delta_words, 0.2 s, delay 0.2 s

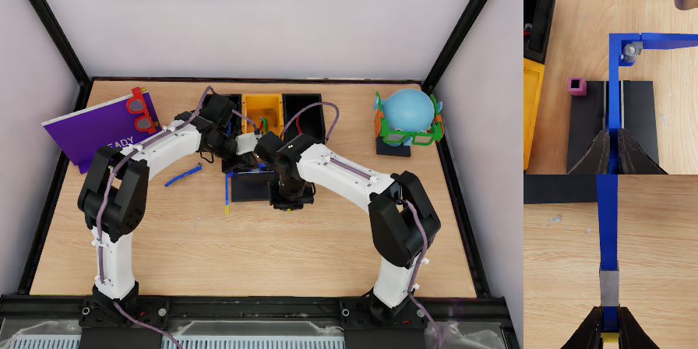R 77 871 408, 0 100 0, 100 0 5, 11. L -10 855 523, 65 76 3, 6 -1 -100, 7. Camera 964, 1 87 50, 100 -1 0

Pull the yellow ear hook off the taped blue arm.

R right 10 down 7 near 31 tipnear 7 tipright 2 close 11 L left 14 down 26 near 6 tipnear 3 ccw 1 tipleft 5 close 5
